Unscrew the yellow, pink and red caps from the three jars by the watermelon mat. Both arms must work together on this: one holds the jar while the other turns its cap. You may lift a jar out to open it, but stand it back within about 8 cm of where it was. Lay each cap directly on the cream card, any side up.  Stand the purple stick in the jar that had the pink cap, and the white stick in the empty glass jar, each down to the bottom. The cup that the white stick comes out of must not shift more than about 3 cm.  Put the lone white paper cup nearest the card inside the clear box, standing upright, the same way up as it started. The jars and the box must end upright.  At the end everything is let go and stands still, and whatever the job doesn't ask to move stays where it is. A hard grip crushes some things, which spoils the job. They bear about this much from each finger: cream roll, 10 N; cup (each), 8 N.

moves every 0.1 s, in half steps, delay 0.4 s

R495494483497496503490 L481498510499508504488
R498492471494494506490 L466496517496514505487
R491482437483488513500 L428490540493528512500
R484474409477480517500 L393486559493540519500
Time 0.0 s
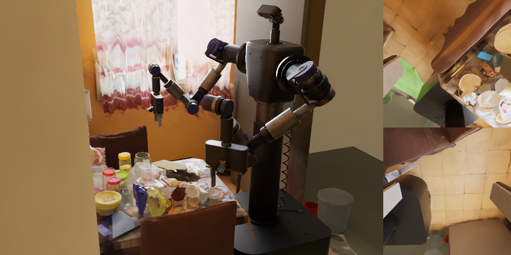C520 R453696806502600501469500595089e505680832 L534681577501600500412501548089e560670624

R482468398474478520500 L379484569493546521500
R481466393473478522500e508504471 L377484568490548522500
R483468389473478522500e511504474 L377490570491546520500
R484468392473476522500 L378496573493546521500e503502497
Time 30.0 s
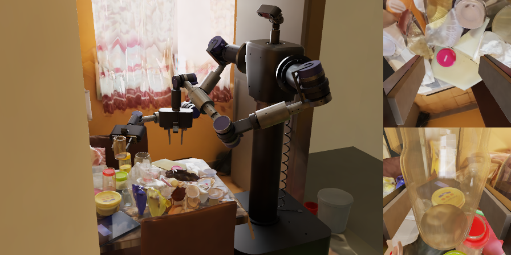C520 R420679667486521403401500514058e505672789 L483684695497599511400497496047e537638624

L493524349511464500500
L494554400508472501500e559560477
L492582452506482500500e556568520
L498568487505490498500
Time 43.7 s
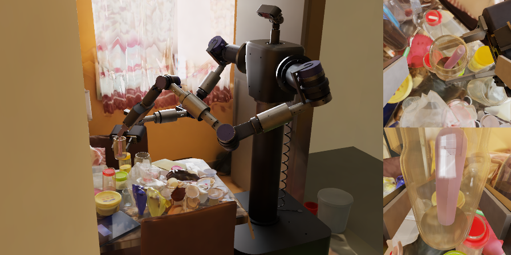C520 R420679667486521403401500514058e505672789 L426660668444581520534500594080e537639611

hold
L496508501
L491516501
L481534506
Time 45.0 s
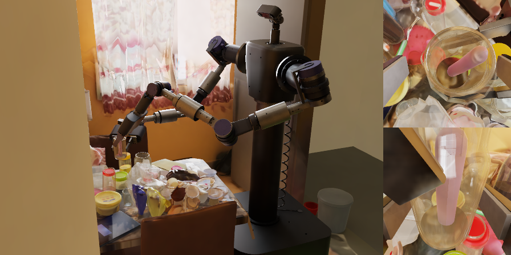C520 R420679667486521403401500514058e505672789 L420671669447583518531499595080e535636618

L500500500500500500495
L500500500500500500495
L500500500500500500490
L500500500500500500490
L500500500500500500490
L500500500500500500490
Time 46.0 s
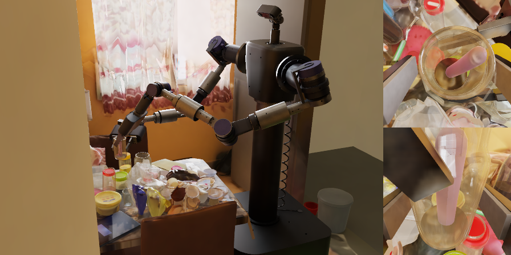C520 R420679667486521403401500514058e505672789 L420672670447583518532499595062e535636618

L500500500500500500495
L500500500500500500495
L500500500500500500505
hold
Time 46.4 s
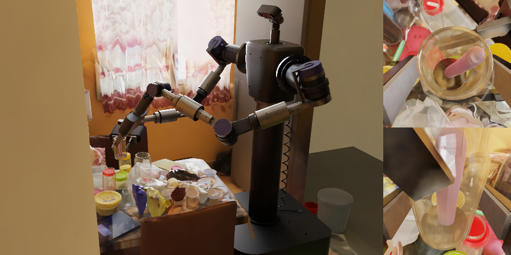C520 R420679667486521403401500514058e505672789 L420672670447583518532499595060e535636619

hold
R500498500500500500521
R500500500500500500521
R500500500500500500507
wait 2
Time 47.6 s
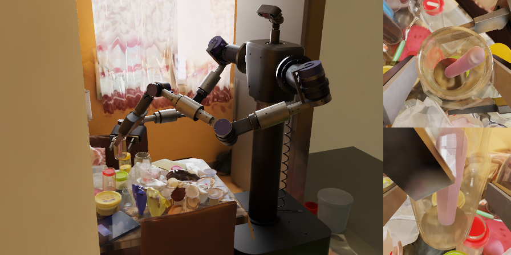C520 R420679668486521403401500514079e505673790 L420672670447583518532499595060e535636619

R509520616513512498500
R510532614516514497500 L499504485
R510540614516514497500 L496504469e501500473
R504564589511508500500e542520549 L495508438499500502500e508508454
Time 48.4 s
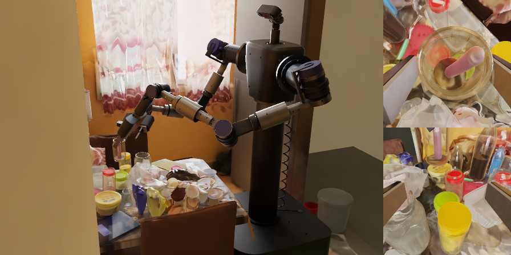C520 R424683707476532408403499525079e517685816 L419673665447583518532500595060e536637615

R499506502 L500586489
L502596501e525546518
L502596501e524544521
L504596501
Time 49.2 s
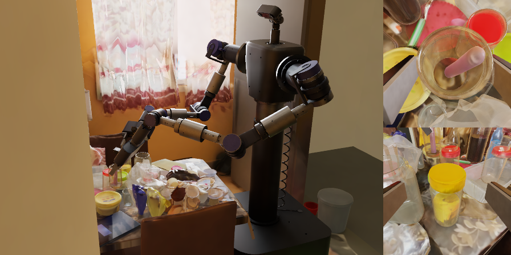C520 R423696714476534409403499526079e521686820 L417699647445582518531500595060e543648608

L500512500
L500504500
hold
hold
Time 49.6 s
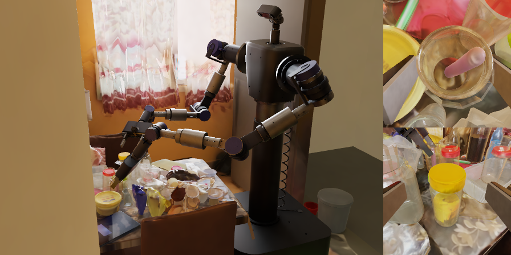C520 R423696714476534409403499526079e521686820 L418713646446582518531500595060e546652610

hold
R497508490500500500493 L500502500501500503514
R496518482500500500493 L500500500501500503512
R490534464
R484548450
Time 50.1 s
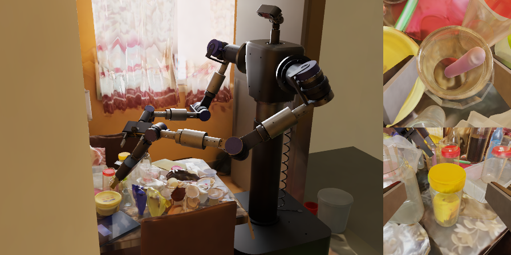C520 R423696714476534409403499526079e521686820 L417713646445582518531500595060e546652610

R488544451 L503492499
R490536458 L507484498
R490534462 L514464497
R491532465 L519448494
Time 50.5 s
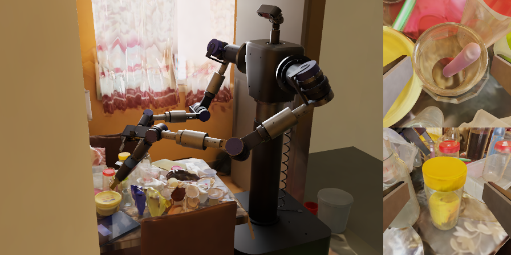C520 R421702709475534409404499526073e520686816 L418713647445581518531500595072e546653610

R494522475 L520422490
R495512483 L520402490
R498506493 L515424493
L508454496
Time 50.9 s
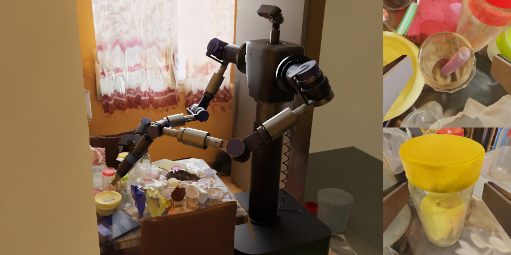C520 R419711701475535410404499526073e518684809 L419707647444581519532500595072e547653608

L503478499e497500508
L501494498e501504509
R500500500500500500493
R500500500500500500493
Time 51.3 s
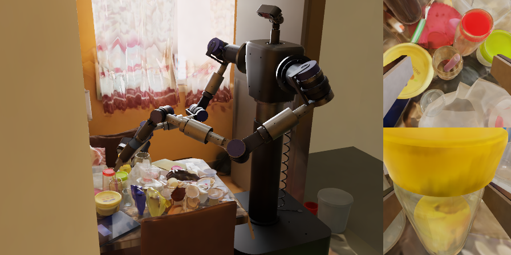C520 R418714698475534409404499526073e517683807 L423691646444581518532501595072e547652603

R500500500500500500486
R500500500500500500486
R500500500500500500486
R500500500500500500493
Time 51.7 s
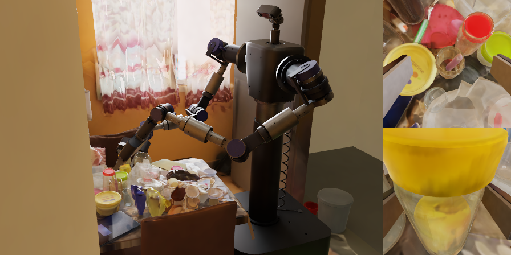C520 R418714698475534409404499526068e517683807 L423689644444581518531500595072e547652604

R500500500500500500493
R500500500500500500493
hold
hold
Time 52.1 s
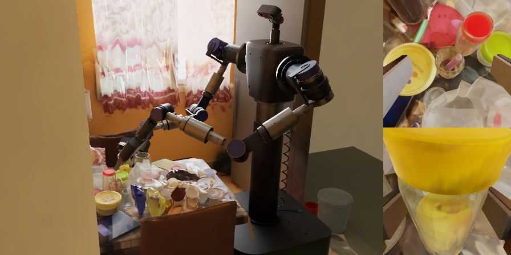C520 R418714698475534409404499526060e517683807 L423689644444581518531500595072e547652604

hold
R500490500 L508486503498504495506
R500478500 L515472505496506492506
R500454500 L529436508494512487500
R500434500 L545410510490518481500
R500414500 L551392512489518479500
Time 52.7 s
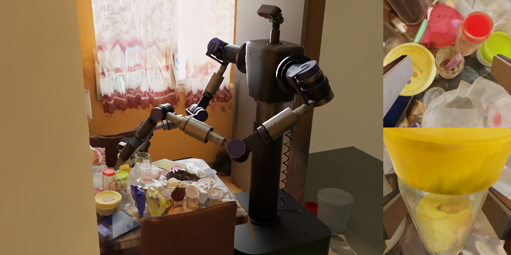C520 R418713698475535410404500526060e517683807 L424689644445582518532500595074e546651604

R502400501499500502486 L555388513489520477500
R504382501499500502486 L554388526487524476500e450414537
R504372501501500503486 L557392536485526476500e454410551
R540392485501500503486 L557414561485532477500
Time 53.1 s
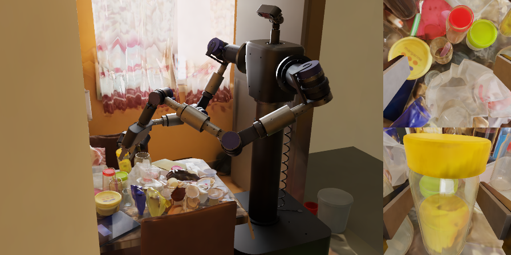C520 R418702697475534409404500527057e516683807 L432675646457589518541502591078e540641604

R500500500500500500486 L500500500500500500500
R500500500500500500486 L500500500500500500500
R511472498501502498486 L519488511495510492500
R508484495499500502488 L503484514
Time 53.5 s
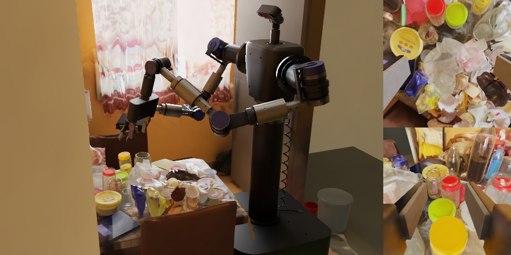C520 R420676697475534409404500527035e512682807 L445653653478596514559502581078e530624611

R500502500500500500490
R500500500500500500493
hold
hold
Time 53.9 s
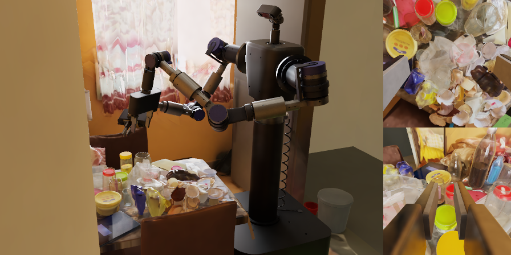C520 R422673696475534409404500527013e512682806 L446650656480597514563502578078e529620614

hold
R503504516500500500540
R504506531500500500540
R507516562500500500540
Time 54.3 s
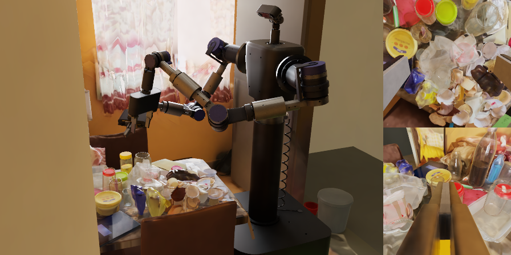C520 R422673696475534409404500527000e512682807 L446650656480597514563501578078e529620614

R510522589500498500539
R507548579500498500524
R505570562
R505578534
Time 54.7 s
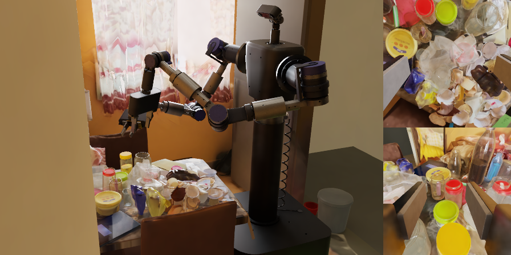C520 R423674701475534409404500527046e514683810 L446651656480597514563501578078e529620614

R503578510
R501556503
R502534501
R501516498
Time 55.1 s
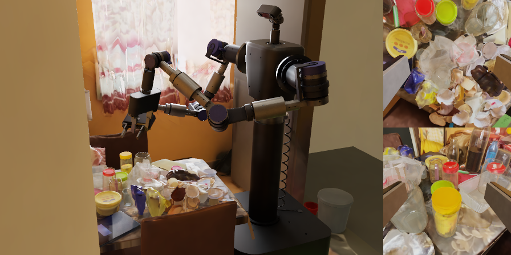C520 R424685716475534409403499526078e519686821 L446651656480597514563501578078e529620614

hold
hold
hold
R497508490500500500494
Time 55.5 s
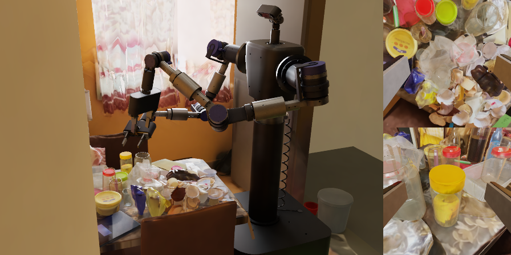C520 R425696716476534409403499526078e523687821 L446651656480597514563501578078e529620614

R493518483500500500494
R490536464
R485550448
R488546451
R490538458
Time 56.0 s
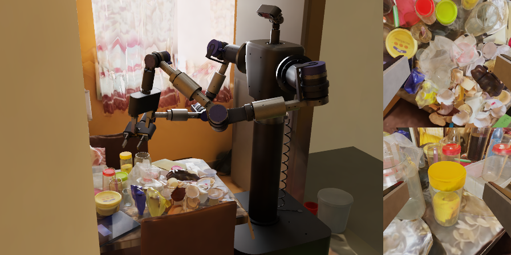C520 R424698716475534409403500526074e523687820 L446651656480597514563501578078e529620614

R490534462
R491532465
R494522475
R495512483
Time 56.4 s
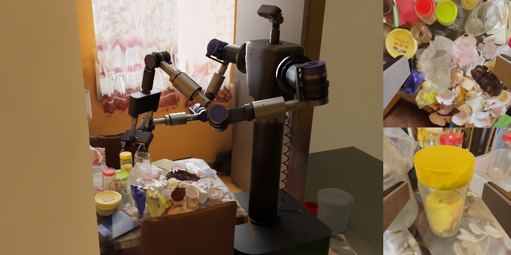C520 R421707706475534409403499526073e521686813 L446651656480597514563501578078e529620614

R498506493
hold
hold
hold
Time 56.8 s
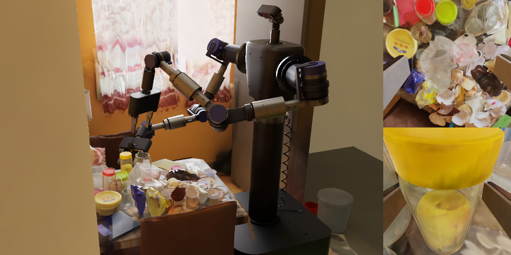C520 R420713700475534409403500526073e519684808 L446651656480597514563501578078e529620614

R498500499500500500493
R500500500500500500493
R500500500500500500486
R500500500500500500486
R500500500500500500486
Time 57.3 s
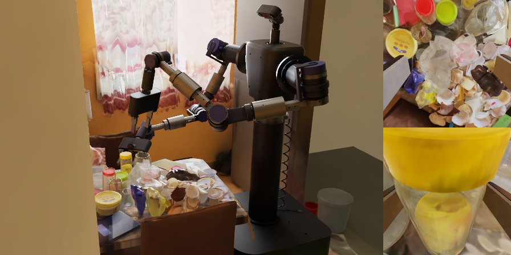C520 R419714699475534409403500526070e518684808 L446651656480597514563501578078e529620614

R500500500500500500493
R500500500500500500493
R500500500500500500493
hold
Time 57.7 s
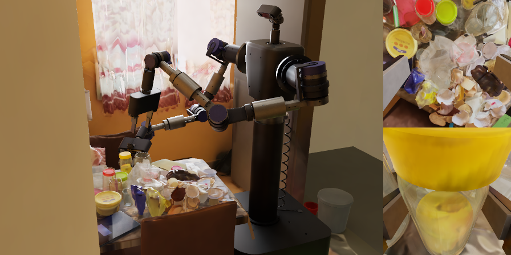C520 R419714699475534409403500526059e518684808 L446651656480597514563501578078e529620614

hold
hold
R500490500 L507498515497506497500
R500478500 L514496533496512494500
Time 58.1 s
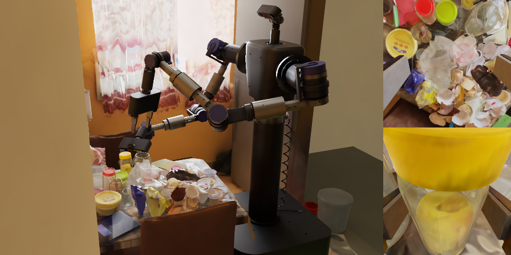C520 R419714699475534409403500526059e518684808 L446651656480597514563501578078e529620614

R500456500 L527488565491524490500
R500436500 L539482593484534486500
R500414500 L542480602484536486500
R502398501 L543482605484536486500
R504382501 L530486575487526489500
R504372501 L518488549494516494500
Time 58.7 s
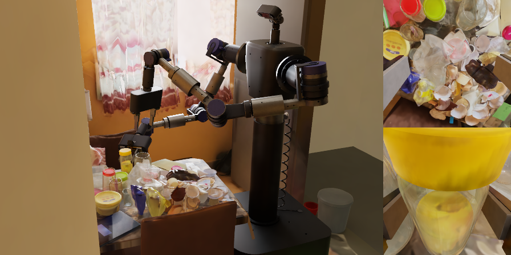C520 R420707699475534409404501526059e518684808 L451650665488599510572501569078e527615622

R538392484 L509494522497508497500
R571414468 L502498507
R602462454e562514469 Le497486486
R615498446e589520471 Le496486482
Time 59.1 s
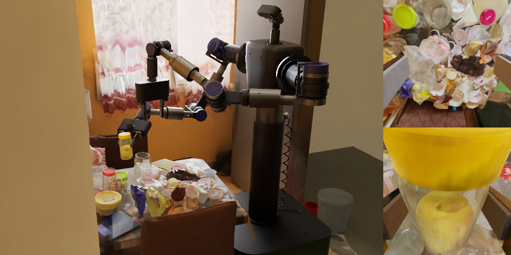C520 R421683699476534409404501526059e516683808 L459647683499600501586500551078e527603639

R618514445
R610512448
R579508463
R549504477
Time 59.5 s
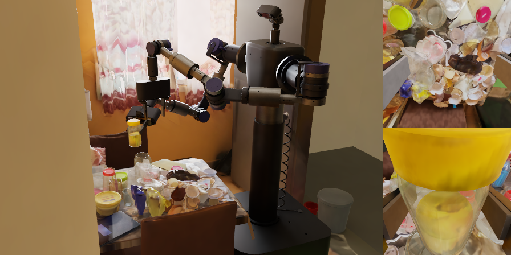C520 R437669692475534409404499526059e521684804 L460647685501600500587499549078e527600641

R520502490
R505500498 Le498490489
Le498490489
hold
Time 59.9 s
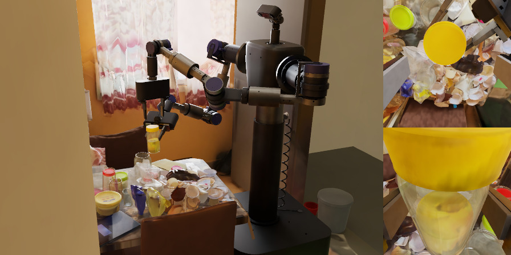C520 R457671682476534409403500525059e536687801 L460646685500600500587500549078e526600640

hold
hold
hold
hold
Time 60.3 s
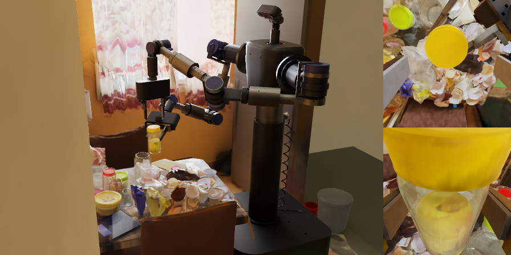C520 R458671682476534409403500526059e538687801 L460646685501600500587500549078e526599639

hold
hold
hold
L499510497
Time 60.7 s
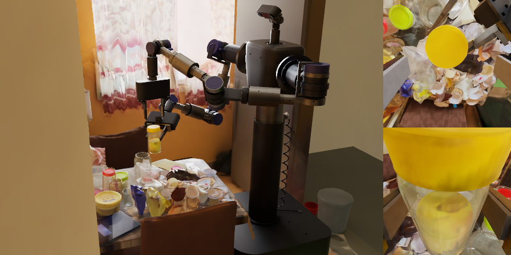C520 R458671682476534409403500526059e538687801 L460646685501600500587500549078e526599639

L498520499
L494544498
L492564497
L496554499
